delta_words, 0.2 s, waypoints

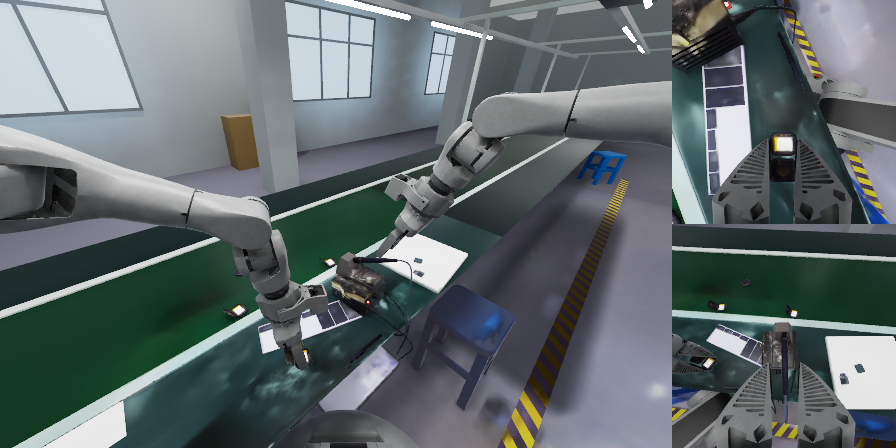R 140 405 564, -32 90 30, 68 0 73, 49. L -89 598 374, 13 99 4, 31 0 -95, 46. Base. Camera 634, 0 50 87, 100 0 0

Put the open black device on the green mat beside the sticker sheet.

R right 1 down 1 open 1 L down 4 tipaway 0 close 5 B500500500
